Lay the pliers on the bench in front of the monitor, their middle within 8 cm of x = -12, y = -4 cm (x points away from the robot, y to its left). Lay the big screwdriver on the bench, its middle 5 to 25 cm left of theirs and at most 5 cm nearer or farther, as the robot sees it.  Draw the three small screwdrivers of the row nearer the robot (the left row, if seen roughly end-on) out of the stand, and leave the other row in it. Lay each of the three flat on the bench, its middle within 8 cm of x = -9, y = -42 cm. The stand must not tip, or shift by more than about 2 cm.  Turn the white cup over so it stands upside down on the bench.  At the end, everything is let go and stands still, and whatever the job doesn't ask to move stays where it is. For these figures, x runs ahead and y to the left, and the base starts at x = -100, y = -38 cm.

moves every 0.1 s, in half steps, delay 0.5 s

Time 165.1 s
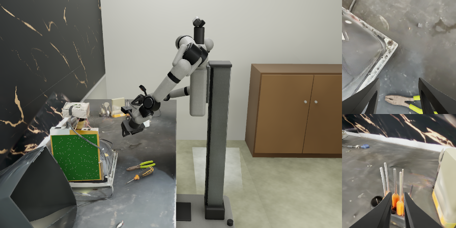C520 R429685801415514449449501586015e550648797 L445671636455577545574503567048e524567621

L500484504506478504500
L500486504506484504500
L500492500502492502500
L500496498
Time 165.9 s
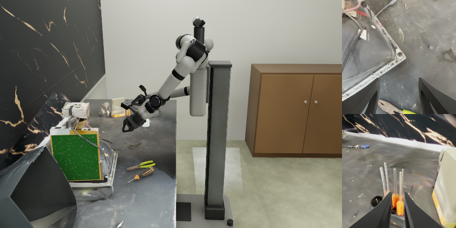C520 R429685801415514449449501586015e550648797 L444666638438570535549500587048e528563622

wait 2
R488502496500502500500
R476504493500504500500
R478498493
R478490497
R480496497
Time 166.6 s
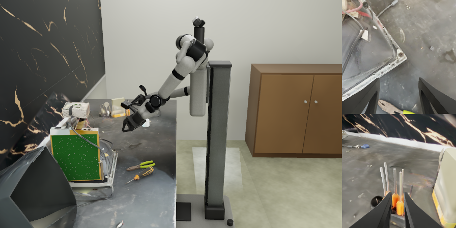C520 R429685801415514449449501586015e550648797 L444665638437570534548500588048e528563622

R480498491
R482494493
R486492496
R490484498
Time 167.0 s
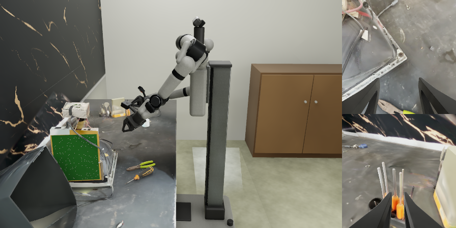C520 R426687800414514451451501587015e548648796 L444665638437570534548500588048e528563622

R494478500
R496480500
R500490502
R502498506
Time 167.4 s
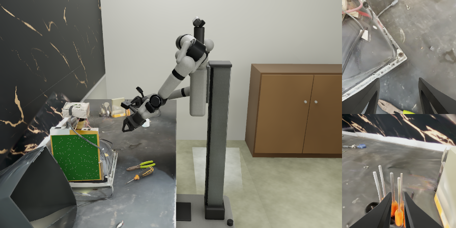C520 R424687798414514451450502587015e545649796 L444665638437570534548500588048e528563622

R500496506
R498494506
R498494506
R498494504
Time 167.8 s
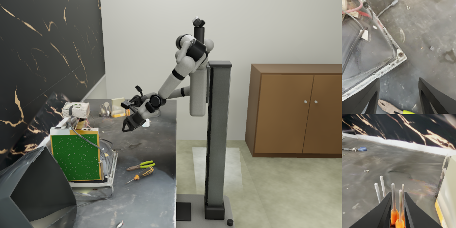C520 R422685797414513450450501587015e545649796 L444665638437570534548500588049e528563622

R498494502
R498494500
R500496500
R500496502
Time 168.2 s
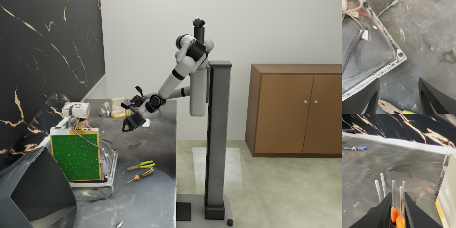C520 R423686797414514450450501587015e545649796 L444665638437570534548500588048e528563622

hold
hold
hold
hold
R500498498500502500485
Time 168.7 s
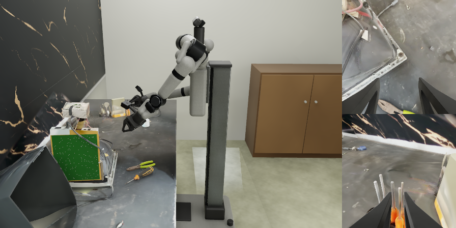C520 R423685798414514451450501587015e545649796 L444665638437570534548500588048e528563622

R500498500500502500486
R500494498
R502494500
R500486500
R498480502
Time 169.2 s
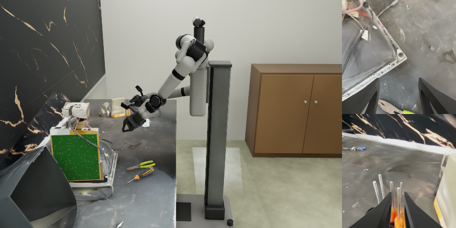C520 R422685798414514451451501587003e545649796 L444665638437570534548500588049e528563622

R498470502
R500466504
R502452502
R504444502502500500499
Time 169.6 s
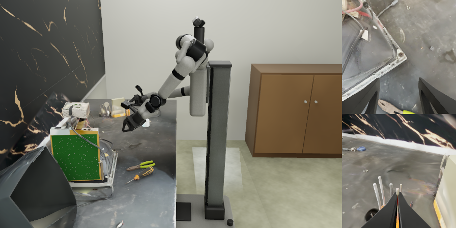C520 R422684798414514451451501587002e546648796 L444665638437570534548500588049e528563622

R518442497510494498499
R532448497518492493499
R535478471526488489499
R532506443532484487499
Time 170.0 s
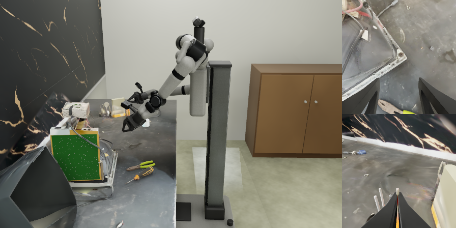C520 R422677798414514451451502587002e549647798 L444665638437570534548500588049e528563622

R524524429532484487499
R516528425528486489499
R510524436522488491499
R508520440522488493499
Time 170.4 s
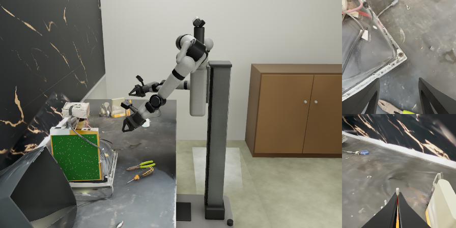C520 R426667798416520450448495585002e553644802 L444665638437570534548500588049e528563622

R506520436526488493499
R504514436524488493499
R502510440524488493499
R502514438526488493499
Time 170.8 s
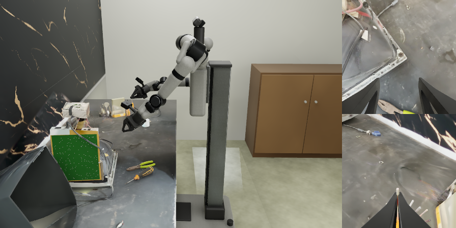C520 R430671785423537447439483577002e556641806 L444665638437570534548500588049e528563622

R502510440522488495499
R500508444524488495499
R500512440528488495499e443478520
R500506442522488497499e442480516
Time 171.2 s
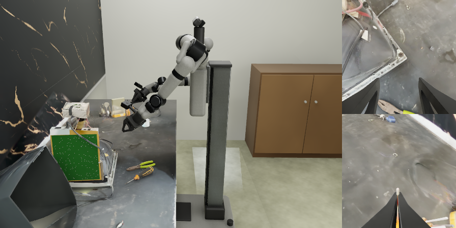C520 R432677772431552449431475567002e552638810 L444665638437570534548500588049e528563622

R498504448524488497499
R502508444528488495499
R506508442522490495499
R504506446520490495499
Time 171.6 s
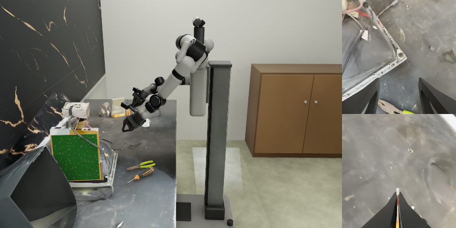C520 R434681760439563452424470558002e545636813 L444665638437570534548500588049e528563622

R510512442524488493499e433490482
R514510440522488493499e435488482
R506504444522488497499
R506506442524488497499
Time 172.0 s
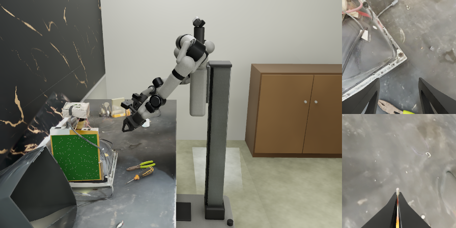C520 R436685748446574459418464545002e534634814 L444665638437570534548500588049e528563622

R514508438520488493499
R512508438520488493499
R510508438524486495499
R512506436522486495499
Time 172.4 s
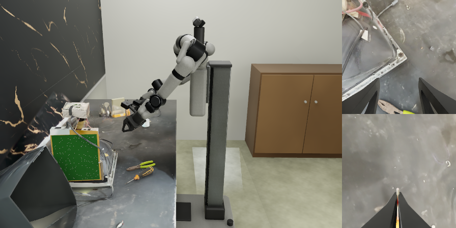C520 R440689736453583470413462531002e522633808 L444665638437570534548500588049e528563622

R510504434522488495499
R510508434524488495499
R514506432520486495499
R512510434520486495499
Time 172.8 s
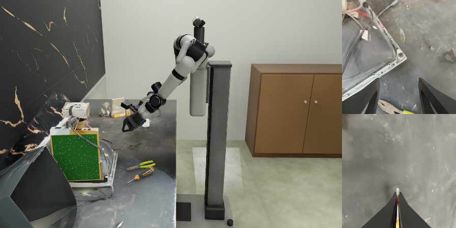C520 R445694725461590481408464517002e510633799 L444665638437570534548500588049e528563622

R510516442522488495499
R514516444518488493499
R507516460512490496499
R501522480510494498499
